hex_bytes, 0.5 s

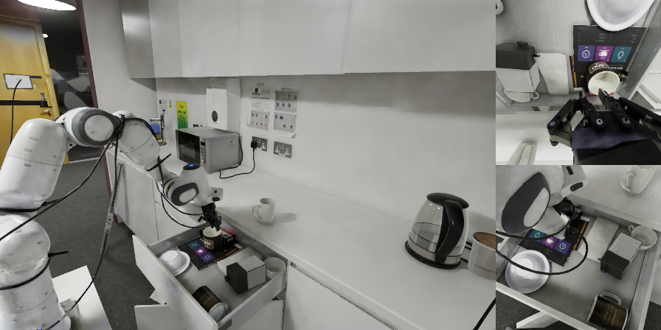R -138 625 992, 23 95 21, -70 1 71, 37. Camera 578, 1 30 95, 100 -2 0

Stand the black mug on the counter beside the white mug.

8058049CC80080080096E
